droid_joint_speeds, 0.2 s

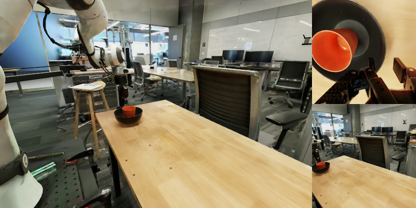R joints 30 35 18 -98 -25 122 61, 470 430 101, 3 -22 -98, 0 98 -22, 32. Camera 186 -418 395, 49 80 -33, 85 -52 0

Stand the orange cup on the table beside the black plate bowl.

[-0.25, -0.33, 0.05, -0.44, 0.14, 0.27, -0.21, 0.61]
